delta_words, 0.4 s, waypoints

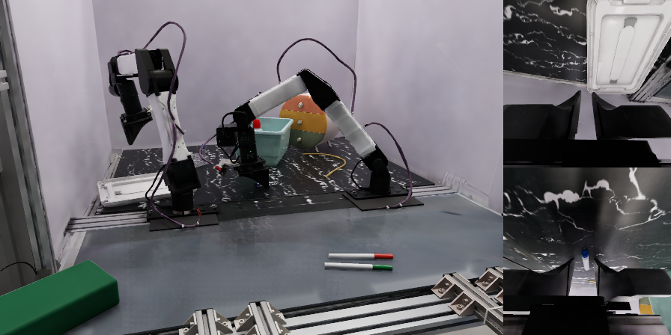R 36 444 1192, 12 99 2, -25 1 97, 42. L -410 307 1251, 20 98 8, 41 -1 -91, 23. Camera 456, 0 31 95, 100 0 0

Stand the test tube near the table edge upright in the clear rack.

R away 1 tipaway 0 close 42 L right 0 tipaway 0 close 1
